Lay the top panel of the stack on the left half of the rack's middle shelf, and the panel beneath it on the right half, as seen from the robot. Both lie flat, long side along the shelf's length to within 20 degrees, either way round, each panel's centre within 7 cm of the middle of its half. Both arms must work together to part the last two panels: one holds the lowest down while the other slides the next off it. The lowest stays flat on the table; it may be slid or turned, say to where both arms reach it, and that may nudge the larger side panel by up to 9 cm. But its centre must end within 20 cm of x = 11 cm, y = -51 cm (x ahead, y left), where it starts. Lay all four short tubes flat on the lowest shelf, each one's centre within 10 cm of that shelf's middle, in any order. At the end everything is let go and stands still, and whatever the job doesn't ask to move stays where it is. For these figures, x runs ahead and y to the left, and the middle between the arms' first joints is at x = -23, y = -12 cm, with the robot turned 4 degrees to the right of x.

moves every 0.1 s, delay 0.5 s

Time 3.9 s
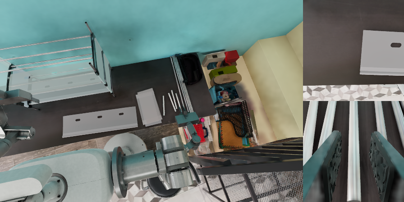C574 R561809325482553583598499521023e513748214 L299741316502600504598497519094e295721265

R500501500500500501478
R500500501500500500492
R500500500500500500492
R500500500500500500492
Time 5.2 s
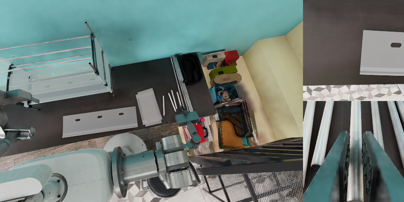C574 R561807326483553583598499521010e514748214 L299741316502600504598497519094e295721265

hold
hold
hold
R487500502500499502492e497500499
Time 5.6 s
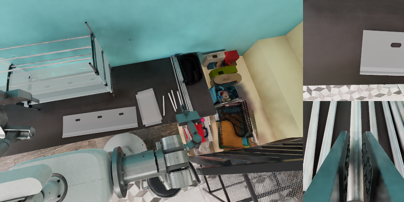C574 R561803326483553583598499521010e514748213 L299741316502600504598497519094e295721265

R454498508499495508492e490499497
R412493512499490515492e482497495
R375485511498485521492e475495493
R348474504496482526492e470493491
R334460493495479528492e467491490
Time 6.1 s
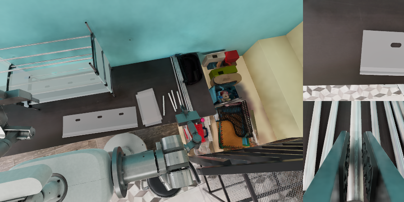C574 R560803326482553583598500521010e513747212 L299741316502600504598497519094e295721265

R400473492497487516492e480494494
R403467484496487515492e480493493
R369447471493481522492e474490491
R358433458493477524492e470488490
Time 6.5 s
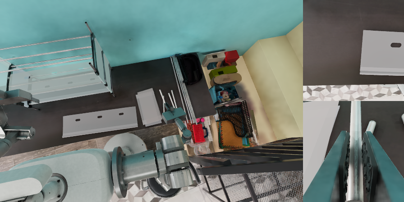C574 R519798330456548576590525536010e506746210 L299741316502600504598497519094e295721265

R387437456494481519492e475489491
R417448462495485514492e481491491
R453468476497491508492e490495496
R483488490499497503492e496498498
